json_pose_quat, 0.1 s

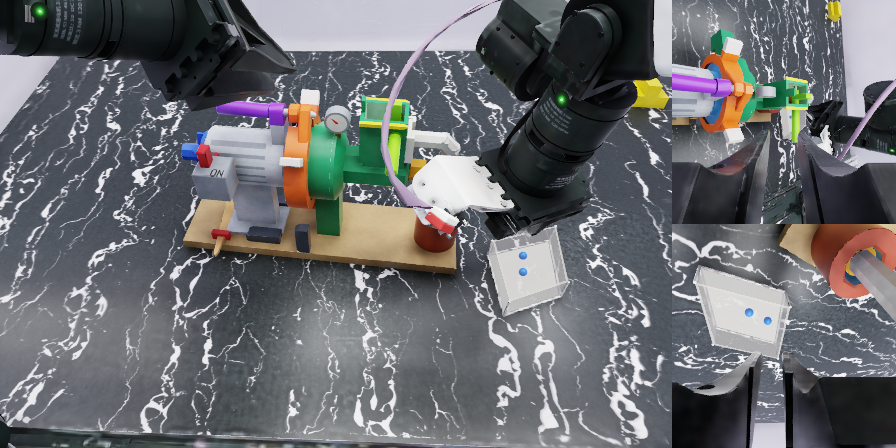R 265 -174 88, 12 15 -98, 87 46 17, 19. L 268 76 264, 74 -50 -45, -6 -72 69, 25. Camera -104 -8 483, 67 5 -74, 6 -100 -2
{"right": {"position": [0.265, -0.174, 0.088], "rotation": [0.010, 0.511, 0.854, 0.096], "gripper": 0.019}, "left": {"position": [0.268, 0.076, 0.264], "rotation": [0.354, 0.842, 0.125, 0.387], "gripper": 0.025}}

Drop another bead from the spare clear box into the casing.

{"right": {"position": [0.257, -0.186, 0.064], "rotation": [0.011, 0.497, 0.867, 0.039]}, "left": {"position": [0.267, 0.076, 0.264], "gripper": 0.024}}
